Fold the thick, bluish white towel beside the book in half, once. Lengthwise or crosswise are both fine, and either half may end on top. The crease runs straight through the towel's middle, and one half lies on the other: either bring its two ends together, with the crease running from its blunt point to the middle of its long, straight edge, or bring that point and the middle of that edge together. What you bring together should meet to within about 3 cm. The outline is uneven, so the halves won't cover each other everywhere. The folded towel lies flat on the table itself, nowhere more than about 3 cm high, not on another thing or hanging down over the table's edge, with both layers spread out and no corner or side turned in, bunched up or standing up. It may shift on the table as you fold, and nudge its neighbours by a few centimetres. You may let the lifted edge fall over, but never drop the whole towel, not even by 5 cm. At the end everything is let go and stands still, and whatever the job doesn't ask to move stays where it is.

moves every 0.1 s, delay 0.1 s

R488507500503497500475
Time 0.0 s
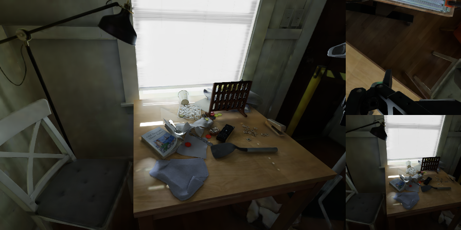C532 R609555325497596474445476420088e692484255

R477514500507494500475
R465522501511492500477
R459527501512490499487
R456529502513490498500
R468522503509493498500
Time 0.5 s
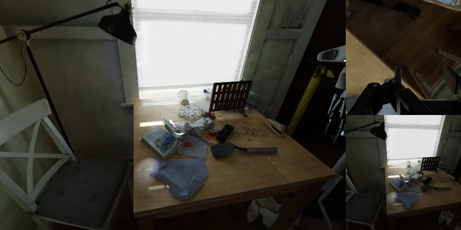C532 R598562325498599484453485413064e690483257

R469522505510493499500
R467523507511493499500
R462526507513492499500
R470520504510494499500
R469522504510494498500
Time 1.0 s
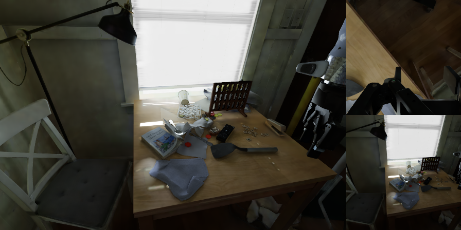C532 R585570325500600497463497407064e683479261

R466523505511493499500
R461527506513492499500
R470522504510494499500
R468524503510493499500
R465525505511493499500
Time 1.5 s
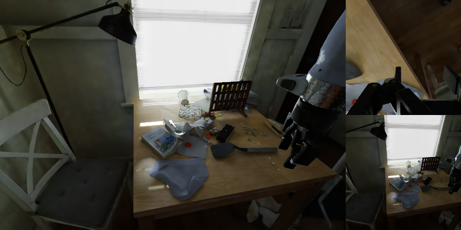C532 R575578326500600509471508405064e676476265

R460528505513491500500
R469523503509494499500
R468525503509494499500
R465525505510493500500
R459527507512492500500
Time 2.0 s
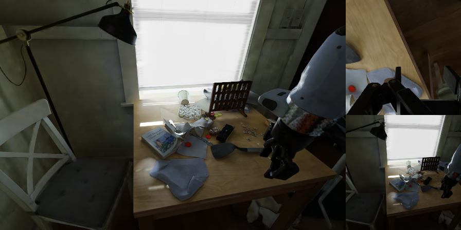C532 R564587326499597524482523404064e664473270

R467521506509494500500
R465524505508494500500
R462525507509493500500
R457529507511492501500
R465524504508494501500
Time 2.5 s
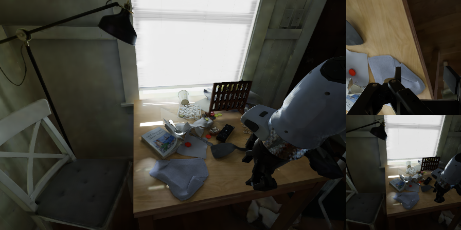C532 R553596327497593537493537407064e652472276

R463527503507494501500
R460527504508493501500
R456531505510491501500
R464525502506494501500
R463529502506494501500
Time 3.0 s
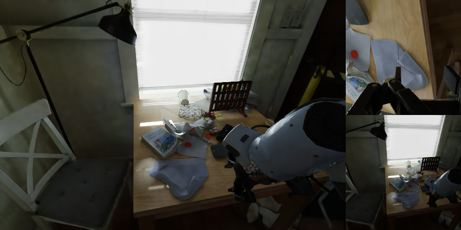C532 R543605328493588547502548412064e638474286

R461529504507493501500
R458532506510492501500
R467526504508495500500
R466528503508495500500
R463529504510494500500
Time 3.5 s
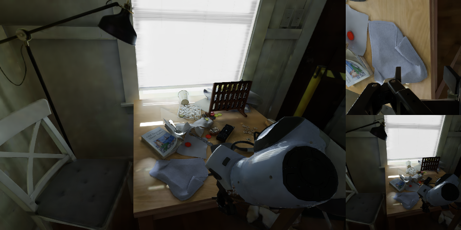C532 R532615329487583555511556418064e625480296

R461530505511493500500
R468526504509495500500
R471526505508496500500
R474522506508496501500
R476519507508496501500
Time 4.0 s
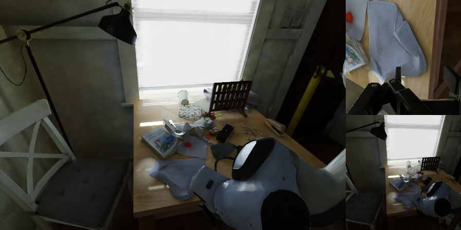C532 R524624329483577562518564425064e614487302

R478516506507497501500
R481513505506498501500
R483510505505498501500
R485509505505498501500
R486508505505498501500
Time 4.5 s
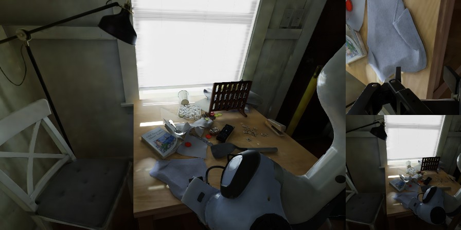C532 R519628330481574565521568429064e608491304

R487508505505499501500
R487507505504499501500
R489505504503499501500
R491503504503500502500
R493501504503500502500
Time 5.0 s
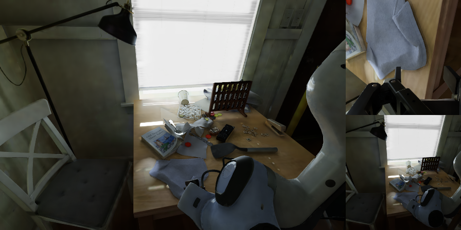C532 R517631330480573566522569431064e606493304

R494500504503500502500
R494499504
R495499504
R496500503
R497501502
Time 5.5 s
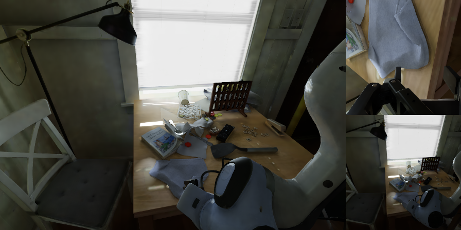C532 R516630331478571567521571433064e605494304

hold
hold
hold
hold
hold
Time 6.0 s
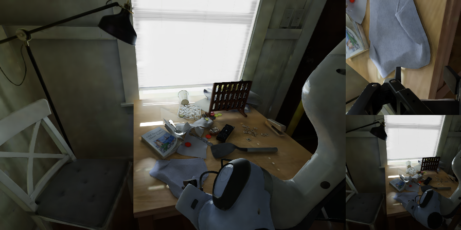C532 R515631331478570568521571433064e604495305

hold
R500509504
R500519510
R500529513
R499535514
R498539512
R496538508
